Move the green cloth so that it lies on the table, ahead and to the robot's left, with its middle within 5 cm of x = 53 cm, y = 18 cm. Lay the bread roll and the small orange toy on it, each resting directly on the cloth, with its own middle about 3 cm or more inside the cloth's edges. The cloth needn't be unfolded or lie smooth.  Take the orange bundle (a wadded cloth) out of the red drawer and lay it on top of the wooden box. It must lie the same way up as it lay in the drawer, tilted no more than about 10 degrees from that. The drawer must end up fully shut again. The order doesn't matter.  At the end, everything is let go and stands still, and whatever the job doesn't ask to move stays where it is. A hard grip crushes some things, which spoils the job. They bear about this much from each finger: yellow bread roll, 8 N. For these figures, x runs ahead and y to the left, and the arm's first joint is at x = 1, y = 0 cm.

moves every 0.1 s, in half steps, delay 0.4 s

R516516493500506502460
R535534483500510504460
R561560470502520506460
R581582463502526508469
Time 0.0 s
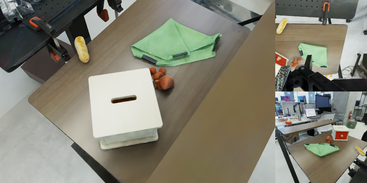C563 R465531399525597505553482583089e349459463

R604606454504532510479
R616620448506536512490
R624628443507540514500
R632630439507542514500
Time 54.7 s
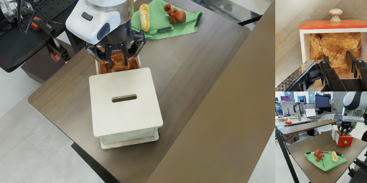C563 R486618330500600500598500517032e437470395

hold
hold
hold
hold
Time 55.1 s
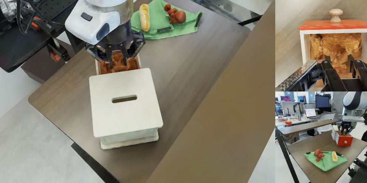C563 R486618330500600500598500517032e437470395

R494488510
R489476518
R487464522
R485454525
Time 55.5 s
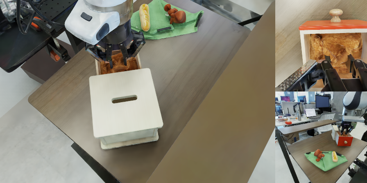C563 R486618330500600500598500517032e436469395

R487448522
R489444520
R489444518
R490446512496500502477
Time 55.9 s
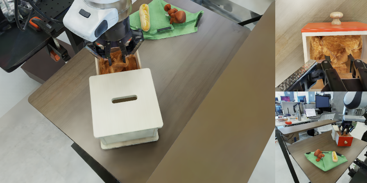C563 R485615332500600501598500517032e435467397

R490446506496500502483
R492446506496500504484
R492444506496500504485
R490442506496500504486
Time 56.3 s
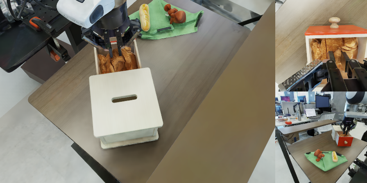C563 R484609334501600502598499517016e432463399

R488438506496500504490
R486434505494500504490
R486426505494502504490
R486420507494502504490
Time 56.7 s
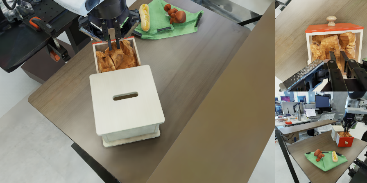C563 R484603335501600503598498518015e429460402

R488414504494504504490
R492410500492504502490
R500408490492504502490
R507412480492504502490
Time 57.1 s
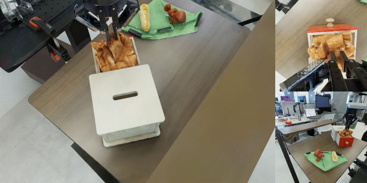C563 R483596337501600503598499519014e425456406

R503436480494504504490
R501460480494504504489
R499480480494504506489
R499492482494504506489
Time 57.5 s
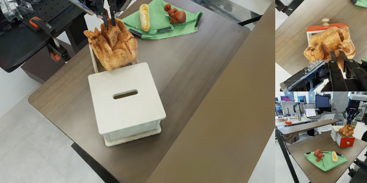C563 R483585337502600503598498519011e420452410

R499494480494504506490
R499494480492504506490
R501494482494504504490
R502496488496504502490
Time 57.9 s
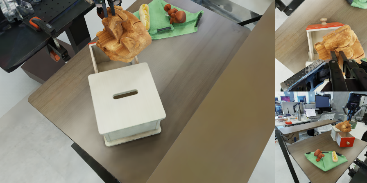C563 R484581337502600504598497520011e418451411

R504500492
R502502496
R500504498
R500504498
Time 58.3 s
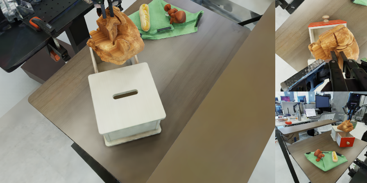C563 R483580336500600501598500518011e418451412

R500504498
hold
hold
hold
